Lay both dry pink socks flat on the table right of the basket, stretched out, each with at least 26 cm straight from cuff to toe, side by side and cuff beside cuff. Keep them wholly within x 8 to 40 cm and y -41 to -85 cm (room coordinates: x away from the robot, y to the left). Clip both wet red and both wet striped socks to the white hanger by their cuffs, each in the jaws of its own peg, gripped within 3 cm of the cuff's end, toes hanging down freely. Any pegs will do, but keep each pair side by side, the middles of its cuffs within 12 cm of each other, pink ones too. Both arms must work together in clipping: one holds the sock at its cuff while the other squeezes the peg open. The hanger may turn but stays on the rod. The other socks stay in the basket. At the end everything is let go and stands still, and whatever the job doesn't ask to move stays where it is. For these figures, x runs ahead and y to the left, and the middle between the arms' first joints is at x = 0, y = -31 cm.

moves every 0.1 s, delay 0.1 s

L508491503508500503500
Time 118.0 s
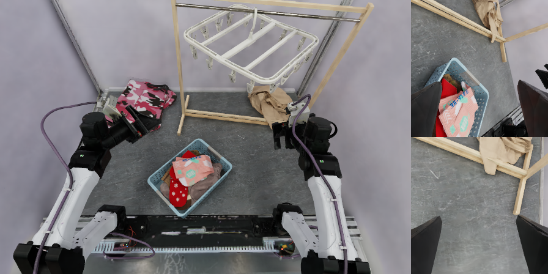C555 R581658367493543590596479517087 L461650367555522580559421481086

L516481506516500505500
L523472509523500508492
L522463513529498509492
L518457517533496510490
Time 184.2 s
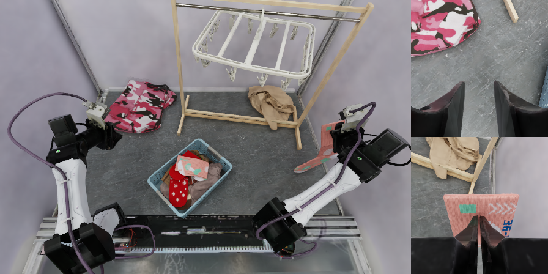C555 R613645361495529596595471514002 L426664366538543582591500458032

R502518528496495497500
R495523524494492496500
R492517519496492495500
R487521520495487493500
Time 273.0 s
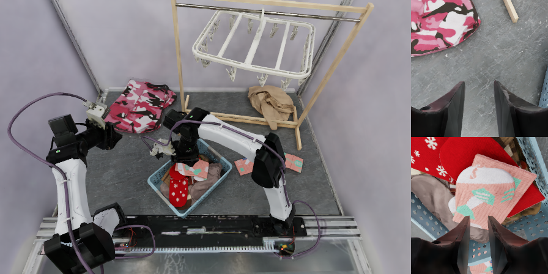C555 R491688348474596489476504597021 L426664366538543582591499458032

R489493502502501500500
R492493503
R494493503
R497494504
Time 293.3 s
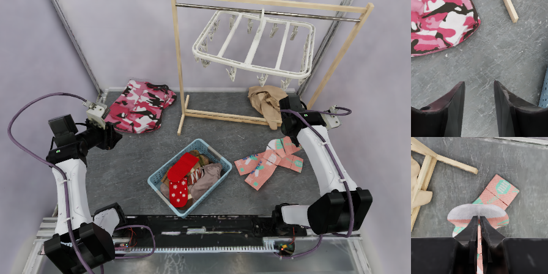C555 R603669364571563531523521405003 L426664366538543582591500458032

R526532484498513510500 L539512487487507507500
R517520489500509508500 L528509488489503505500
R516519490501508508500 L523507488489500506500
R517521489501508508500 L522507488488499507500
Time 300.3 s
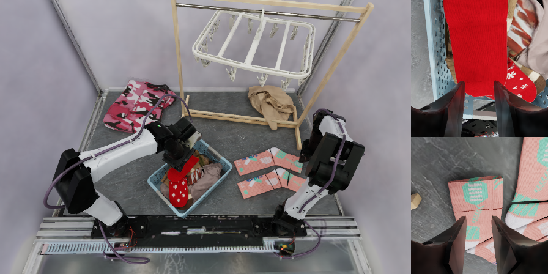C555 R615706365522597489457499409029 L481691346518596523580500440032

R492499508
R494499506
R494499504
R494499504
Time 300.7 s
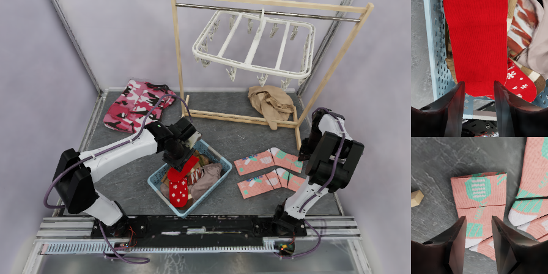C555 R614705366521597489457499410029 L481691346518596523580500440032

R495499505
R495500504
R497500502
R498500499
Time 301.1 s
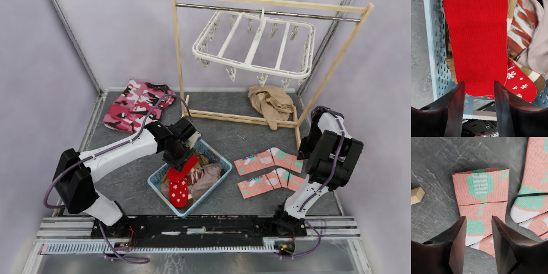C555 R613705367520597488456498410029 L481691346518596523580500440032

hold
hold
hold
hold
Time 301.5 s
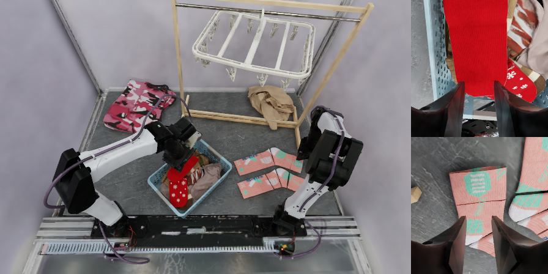C555 R613705367519597488456497410029 L481691346518596523580500440032

R500503501501499499500
R499506501501498499500
R498507501
R498510501500497499500
R497513500500497500500
R497514499500497500500
R497516497499497500496
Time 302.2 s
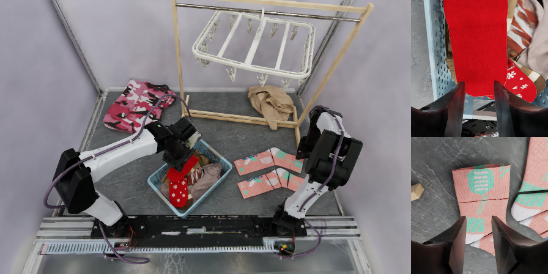C555 R612706368520597489457499410029 L481691346518596523580500440032

R496517498499496500500
R497516498499496500500
R497517498499495500500
R497517498500495500500
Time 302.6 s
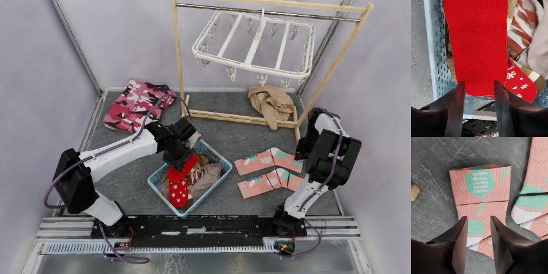C555 R612708368520597489458498409026 L481691346518596523580500440032

R497516498500495500500
R497516498500496500500
R497516499500496500500
R498516498499496500500
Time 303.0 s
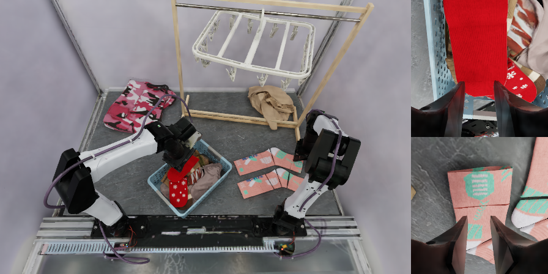C555 R611711368520597490460499408026 L481691346518596523580500440032

R498517498499497500500
R498518497499497500500
R499517497
R499517497
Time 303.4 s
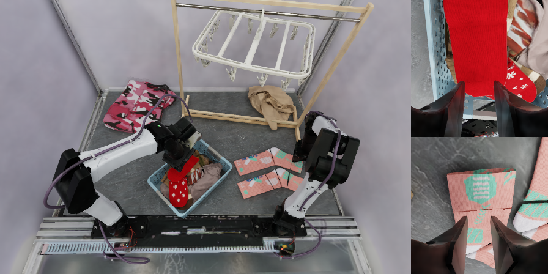C555 R611713368520597490461498408026 L481691346518596523580500440032

R499517498
R499516497
R499516497
R499516497
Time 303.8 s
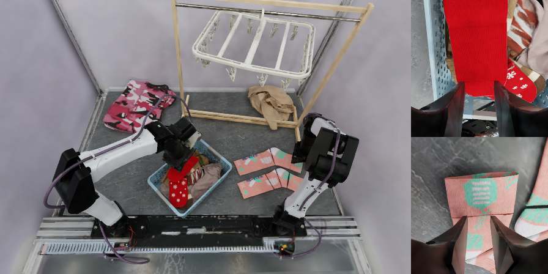C555 R611716368520597490461498408026 L481691346518596523580500440032

R499516497
R499517496
R499517496
R499516496
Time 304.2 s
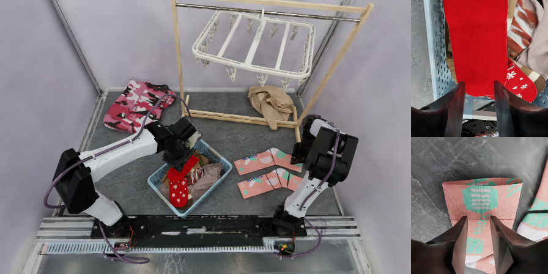C555 R611718368520598490461498408026 L481691346518596523580500440032

R499517496
R499518496
R500500500500500500500
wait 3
R500502500
R500504499
R500504499501500500495
R500504499501500500495
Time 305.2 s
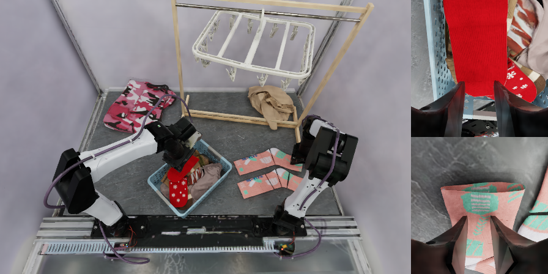C555 R611718368520598490461498408025 L481691346518596523580500440032

R500504499501500500490
R500504500501500500490
R500504500501500500490
R500504500501500499492
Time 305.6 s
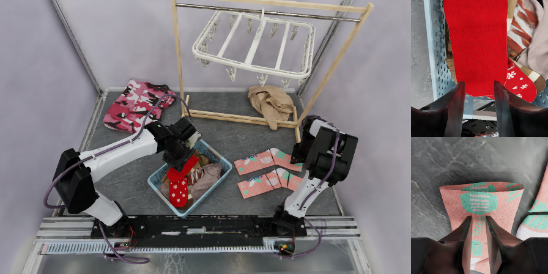C555 R611718368519598489461498408013 L481691346518596523580500440032

R500504500501500500494
R501503500501500499495
R501503502501500499495
R501503502501500499495
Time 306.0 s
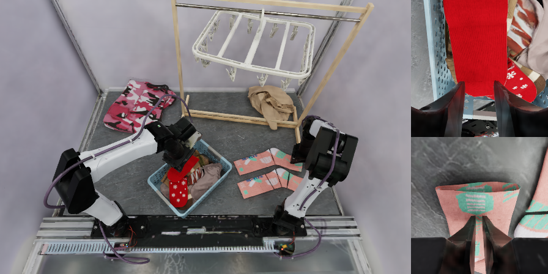C555 R610719367519598489461497408008 L481691346518596523580500440032

R501503502501500499495
R501503502501500499505
R501503502
R501503502
R501503502
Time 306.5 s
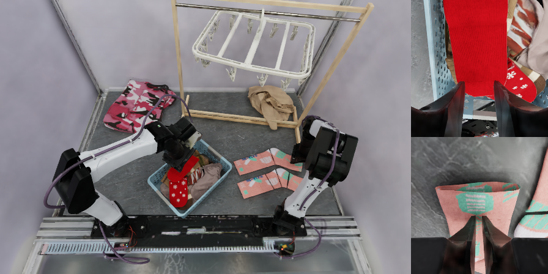C555 R610719367519598489461497408007 L481691346518596523580500440032

R501503501
R501503501
R501503502
R501503502
R501497501503499505500
R501491501505499510500
R500485502507499515500
R499479502509498518500
R498478503507497511500
R498476504504496504500
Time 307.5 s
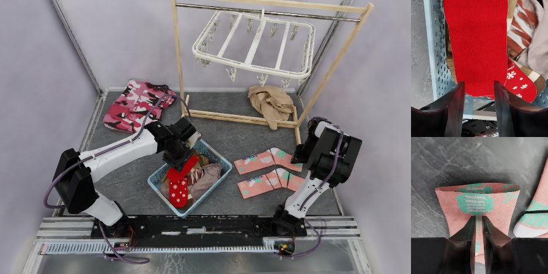C555 R611718367506600494460497408007 L481691346518596523580500440032

R498479504501496494500
R499483502497497488500
R499488500495498482500
R503491498493500478500
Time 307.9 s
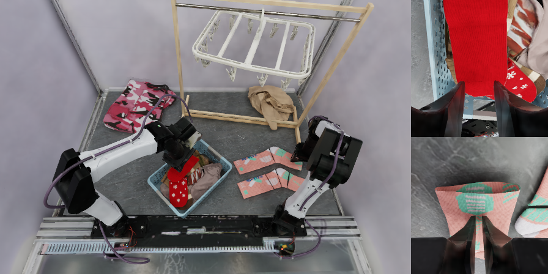C555 R609717369512599494464499407007 L481691346518596523580500440032

R507493496492501476500
R509494494492502475500
R510496493491503475500
R511499491490503474500
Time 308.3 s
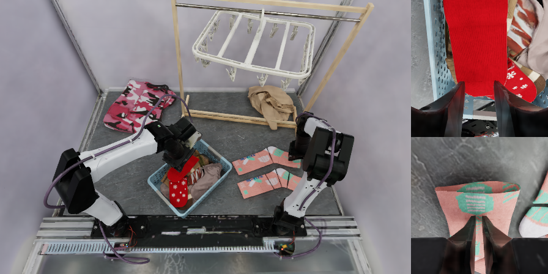C555 R608717370529595491466501406007 L481691346518596523580500440032

R511500489490503480500
R511499489491503486500
R510498488493503492500
R510498489493502494500
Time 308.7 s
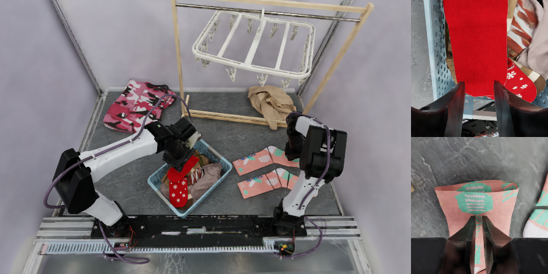C555 R609717371543589487465503406008 L481691346518596523580500440032

R508497489494501495500
R508496489494501495500
R507496490494501496500
R506496491495500497500
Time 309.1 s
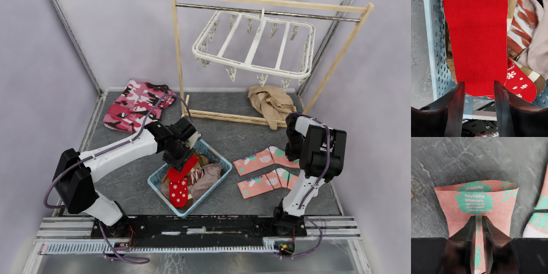C555 R610717369546588484463502407007 L481691346518596523580500440032

R503496495496500499500
R501497498
R500498501
R499499503
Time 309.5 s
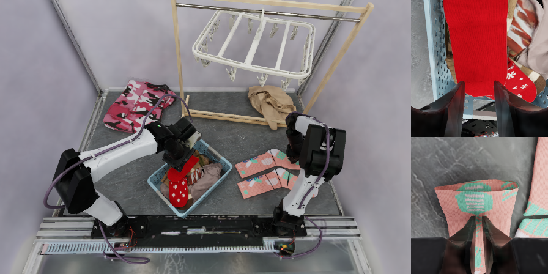C555 R611717367547586479463498407007 L481691346518596523580500440032

R499499503
R498499504
R498499504
R498500504
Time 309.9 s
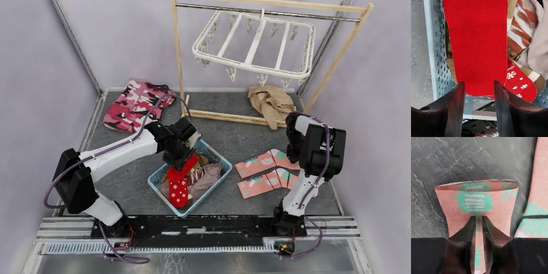C555 R611717367547586479463498407007 L481691346518596523580500440032

R498500503
R498500503
R498500503
R499500503
R499500503
R500499503
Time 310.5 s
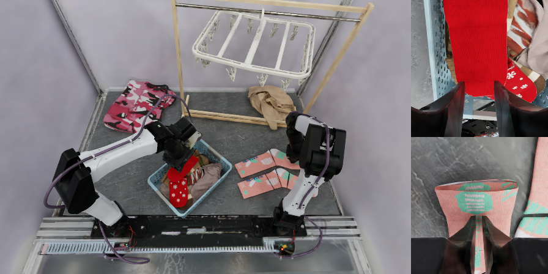C555 R611717367546586480463498407007 L481691346518596523580500440032

R500499502
hold
hold
hold
